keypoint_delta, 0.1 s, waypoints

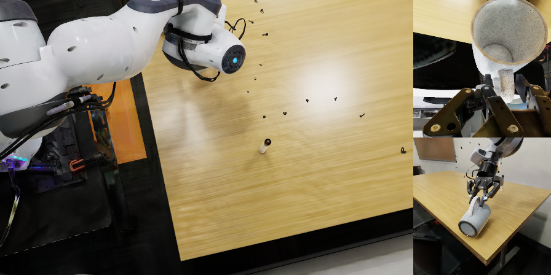R -85 1088 590, -43 63 65, -83 0 -55, 39. Camera 1193, 0 98 21, 100 0 0

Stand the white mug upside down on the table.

R491482508510525478517524484
